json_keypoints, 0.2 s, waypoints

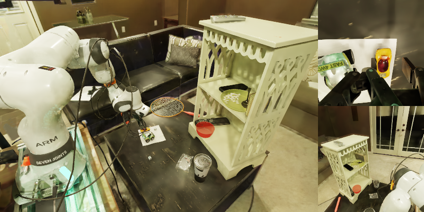R 445 376 58, 12 9 -99, 20 97 11, 40. Camera 114 -496 895, 40 71 -58, 86 -51 -4
{"arm": {"points": [430.5, 365.3, 176.9, 439.3, 346.8, 54.9, 451.3, 405.3, 61.7]}}

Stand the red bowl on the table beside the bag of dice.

{"arm": {"points": [464.2, 315.7, 234.0, 478.6, 290.7, 113.7, 478.8, 351.0, 116.3]}}
